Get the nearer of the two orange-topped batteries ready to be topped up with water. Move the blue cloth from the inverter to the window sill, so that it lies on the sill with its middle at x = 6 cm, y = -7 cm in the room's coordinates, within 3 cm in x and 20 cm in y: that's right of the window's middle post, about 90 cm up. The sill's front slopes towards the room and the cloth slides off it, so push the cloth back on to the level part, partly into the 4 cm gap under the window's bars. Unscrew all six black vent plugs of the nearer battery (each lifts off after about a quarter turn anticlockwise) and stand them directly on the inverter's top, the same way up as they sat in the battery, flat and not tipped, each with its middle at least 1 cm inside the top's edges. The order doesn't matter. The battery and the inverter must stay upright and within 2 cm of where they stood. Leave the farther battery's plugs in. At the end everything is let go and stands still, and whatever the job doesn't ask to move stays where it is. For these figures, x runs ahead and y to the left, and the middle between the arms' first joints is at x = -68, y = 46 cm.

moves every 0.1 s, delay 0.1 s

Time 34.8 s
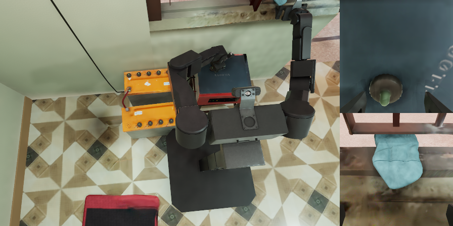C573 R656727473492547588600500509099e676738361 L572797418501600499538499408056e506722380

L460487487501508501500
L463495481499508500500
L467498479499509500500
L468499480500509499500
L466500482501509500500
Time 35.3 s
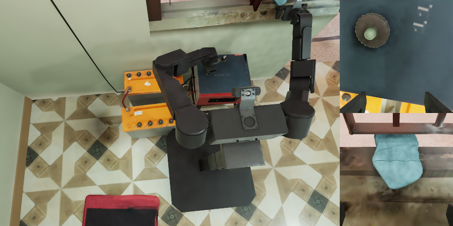C573 R656727473492547588600500509099e676738361 L555795409501600500523500403056e491716378

L464501482500509500500e469488490
L466503482500509500500e472489489
L465504484501508501500
L467508482500508500500
L467511481499508501500
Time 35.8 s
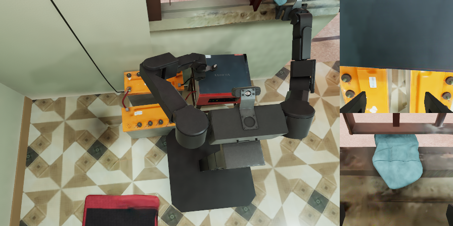C573 R656727473492547588600500509099e676738361 L540798401501600501505501400056e478714372

L467513480499507501500
L468516480499508500500
L468518477498508500500
L468519477498507501500
L469518477498507500500
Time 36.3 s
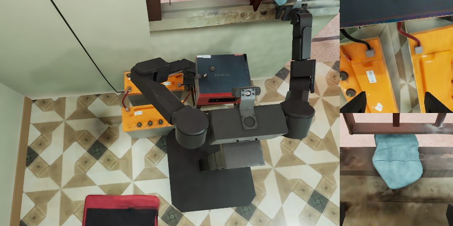C573 R656727473492547588600500509099e676738361 L527805393500600502488502401056e468714366

L469518478498507500500e479508481
L468518477498507501500e479508480
L470518477499506499500
L470515480499507499500
L469515478498507500500
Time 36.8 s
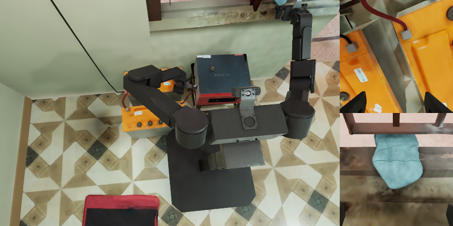C573 R656727473492547588600500509099e676738361 L513813385501600502471502404056e461716359

L468518477498507501500
L469518475498507501500
L469517475498507501500
L469517475498507500500
L469517476498507500500
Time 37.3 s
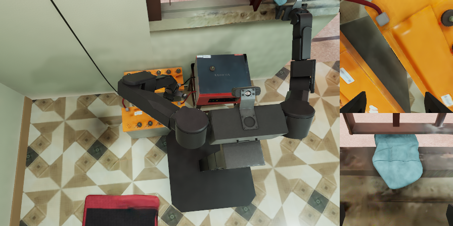C573 R656727473492547588600500509099e676738361 L500822377501600502455502411056e455717353

L468517475498507501500
L468517476498507501500
L468517475498507501500e487505481
L467518475499507501500e487506480
L467518475498505500500
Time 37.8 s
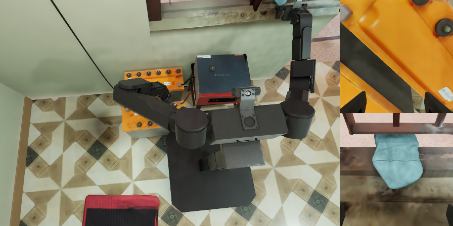C573 R656727473492547588600500509099e676738361 L487830367502600502440502420056e451718348

L465516478499506502500
L464516479499506502500
L463517475498506502500
L461518475498506503500e489509478
L462518475498506502500e489510475
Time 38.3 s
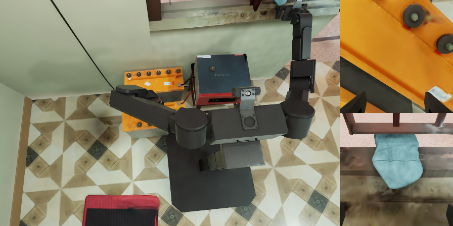C573 R656727473492547588600500509099e676738361 L474838359501600501426502433056e448720342

L465517476499503501500
L463515480500506502500
L462516479499507502500
L460517474498506503500e494509481
L458517473499506504500e493510478
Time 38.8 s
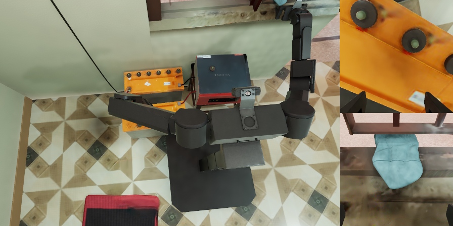C573 R656727473492547588600500509099e676738361 L461847350502600501416502446056e446724336

L460516476500504502500
L461514481499506503500
L470508487499502504500
L479513488499501503500
L487516491e504515491
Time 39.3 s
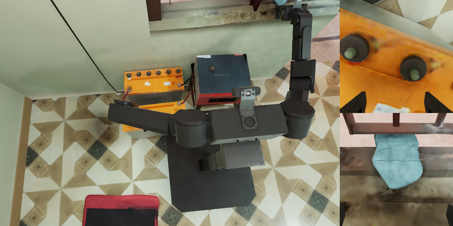C573 R656727473492547588600500509099e676738361 L450853344502600502412502453056e445730331

L485518490499501502500e505518492
L492514495
L495512501
L497510502
L499510500
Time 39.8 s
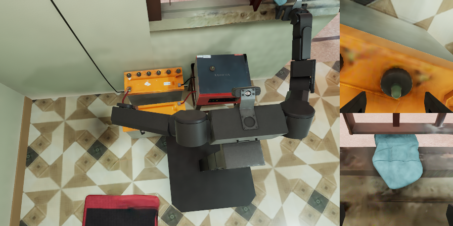C573 R656727473492547588600500509099e676738361 L446860341500600500411500455056e448735329

L499509499
L499509499
L499509499
L499507499
L499504500
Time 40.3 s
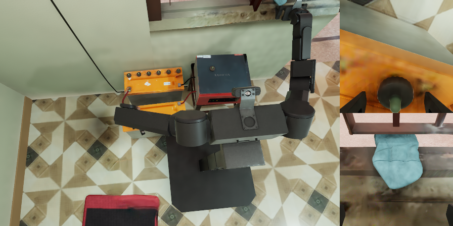C573 R656727473492547588600500509099e676738361 L446864341500600500410500455056e450739330

hold
hold
hold
hold
hold
hold
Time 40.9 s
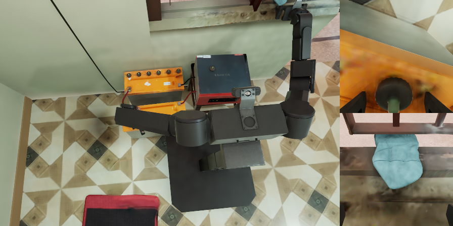C573 R656727473492547588600500509099e676738361 L445864341499600500411500455056e450739330

hold
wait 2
L501500499500501500475
L502500498500501500475
L502500498500501500486
L502500497
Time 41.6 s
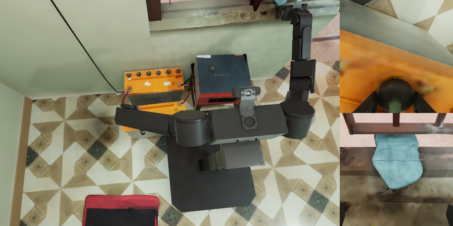C573 R656727473492547588600500509099e676738361 L445864341500600500411500454035e450739329

L502500497499490500500
L502500497499479499500
L502500498500470499507
L501499498500463500500
L501499498501463500500
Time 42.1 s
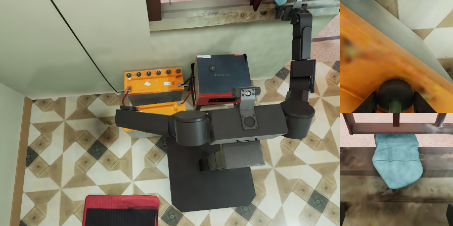C573 R656727473492547588600500509099e676738361 L445864341499600500440499420035e449740327

L501499498501463499500
L501499498500463499500
L501499499500463499500
L502499500500471499500
L501498500500480500500
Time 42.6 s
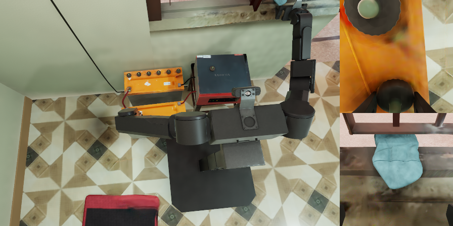C573 R656727473492547588600500509099e676738361 L445864340499600500503500400035e448741321

L501498500500482500500e497502487
L502498500501482499500e497502486
L501498500501480499500
L501497501500482500500
L503486501500490499500
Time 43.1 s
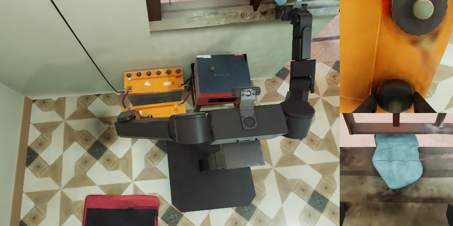C573 R656727473492547588600500509099e676738361 L445864340499600500539500408035e446741316

L505476502
L522465510
L531461517
L541460522502502498500
L544461526502502499500
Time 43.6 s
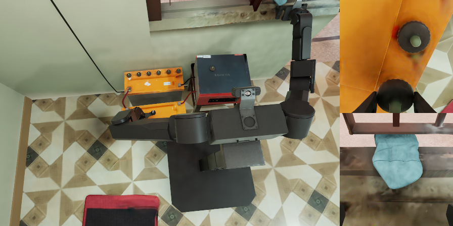C573 R656727473492547588600500509099e676738361 L456851343499600498542498409035e442735313

L546461528503503498500
L544459532504503498500
L540458532503502499500
L539458530503502500500e500498502
L542460530504502499500e502503504
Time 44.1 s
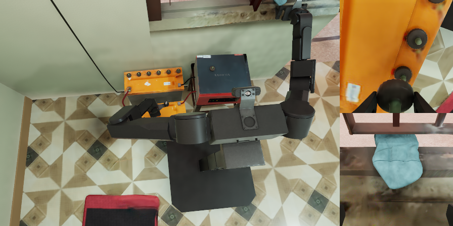C573 R656727473492547588600500509099e676738361 L476834354497600497541499409035e441733314

L549462529504501497500
L553464526502503497500
L551461531503503497500
L547460533504502499500
L547461530504502499500
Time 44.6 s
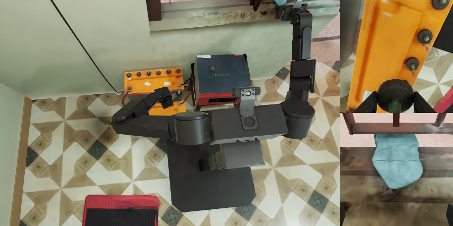C573 R656727473492547588600500509099e676738361 L497817365498600497542498409035e445737320

L549462528504503498500
L546462528504502498500
L540467525503502498500
L534472522503502498500e513492534
L529477520503501499500e512487535
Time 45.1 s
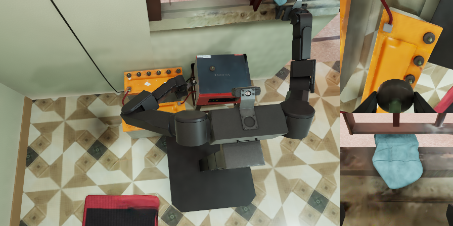C573 R656727473492547588600500509099e676738361 L518803376501600498543498410035e454742332

L525479518503503502500
L531484515
L534487515
L532489518e521488536
L528491520e521482538
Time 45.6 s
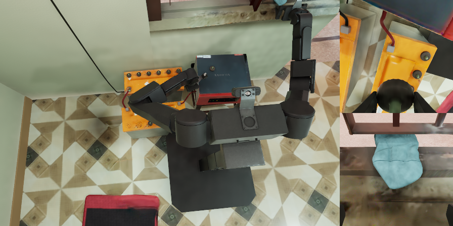C573 R656727473492547588600500509099e676738361 L534797382502600499542498409035e463741346

L524493522502502503500
L529498519
L530501517e528490530
L529499519e527483531
L523496523503501503500
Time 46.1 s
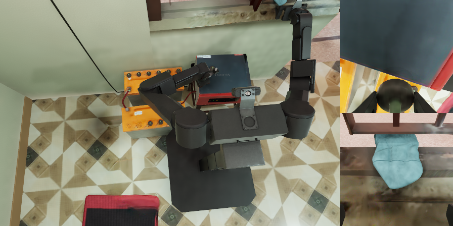C573 R656727473492547588600500509099e676738361 L549796390501600499540499409035e476737361

L527498521
L528502518e531486525
L528500520e532479527
L522497523503501503500
L520500519
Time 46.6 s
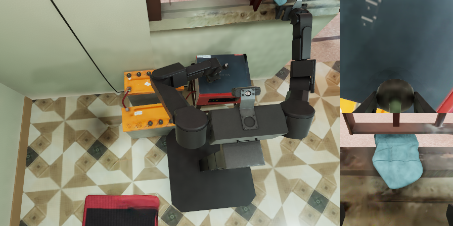C573 R656727473492547588600500509099e676738361 L565796399502600500540500409035e490731372

L514503513e522484515
L508506510e517482514
L500506513503501504500
L500508509
L500508505
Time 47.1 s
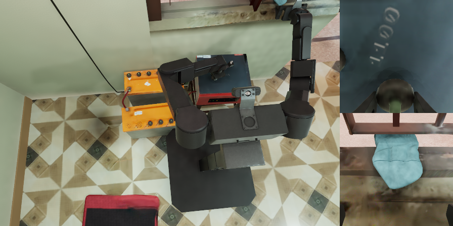C573 R656727473492547588600500509099e676738361 L570800402501600500541499409035e499728376

L501506505e509488507
L501505503e509485508
L496502506502501503500
L497500509
L497503506
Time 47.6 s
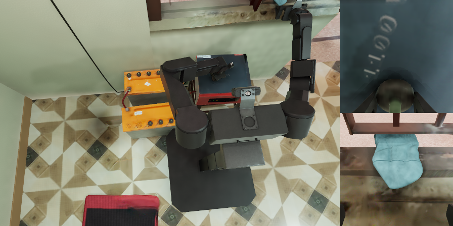C573 R656727473492547588600500509099e676738361 L571803402501600499541499409035e502726378

L497502504
L498501502e503492504
L498500502e503492504
L497497504502502502500
L497497504
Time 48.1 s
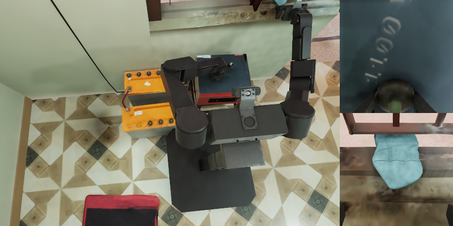C573 R656727473492547588600500509099e676738361 L571804402501600499541499409035e503725378

L497497504
L498497503
L499498502
hold
hold
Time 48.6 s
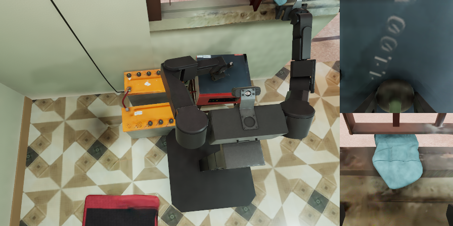C573 R656727473492547588600500509099e676738361 L571804403501600500541500409035e503724379

hold
L499499501500500501523
L500499500500500500523
L500498500500500500514
L500497499
L499487499e498486504
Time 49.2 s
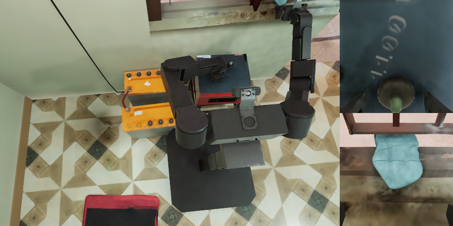C573 R656727473492547588600500509099e676738361 L571803403500600500540500408056e502722379

L497477498e494479505
L485475494501505500500
L475482486500508499500
L462493482499508501500
L462498481499509501500
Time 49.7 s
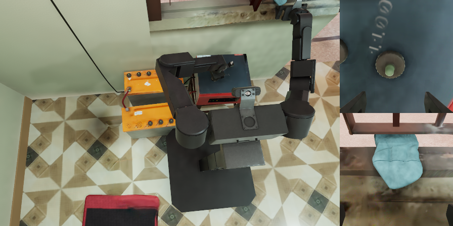C573 R656727473492547588600500509099e676738361 L564794399501600501531500405056e495715379

L466500481499510500500
L466501481500510500500e471487491
L464503483500510501500e473487491
L464504482500510502500
L466508483500509500500
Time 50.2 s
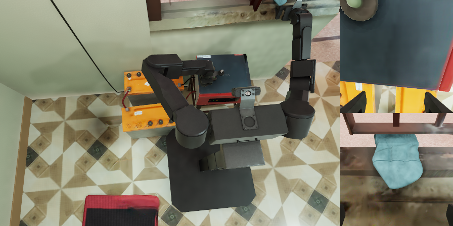C573 R656727473492547588600500509099e676738361 L549795390500600501511501401056e481711375

L466511480499510500500
L466513482499509501500
L467515483499509501500
L468518483499508501500
L468520482499508501500e480509484
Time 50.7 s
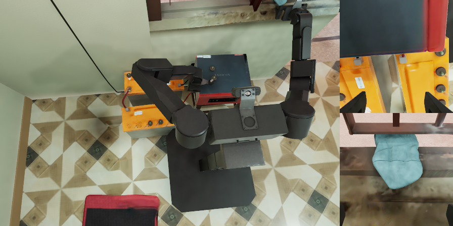C573 R656727473492547588600500509099e676738361 L535801383501600502491502400056e471710369

L469521481498509501500e480511483
L471524477497508500500
L471523481498507500500
L469523480498508501500
L467525480498508502500
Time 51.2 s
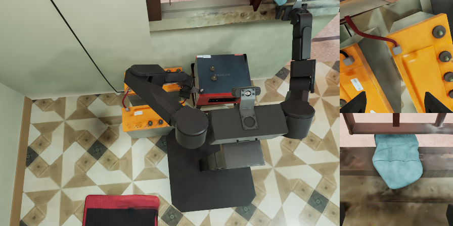C573 R656727473492547588600500509099e676738361 L523810376502600503470503405056e464713363

L467525478497507502500e483515480
L467525480498507502500e482516478
L469524480498506500500
L469522483498507501500
L467522481498507502500
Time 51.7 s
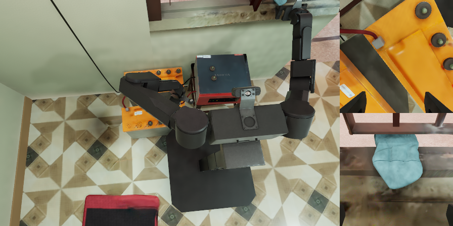C573 R656727473492547588600500509099e676738361 L510820369502600502453503412056e458717356

L466525478498508502500e486512479
L465525476497508502500e485514477
L468524477498506501500
L468521482499507501500
L467522479498507502500
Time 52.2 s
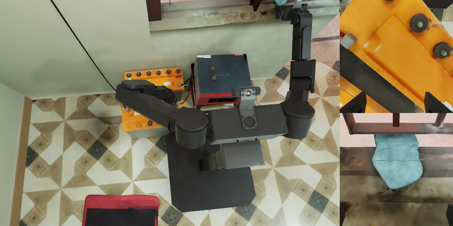C573 R656727473492547588600500509099e676738361 L498830362503600502436503423056e453721349

L464524476498507503500e489511479
L464524475498508502500e488513477
L466523475498506501500
L465522480499507502500
L465523478498508502500
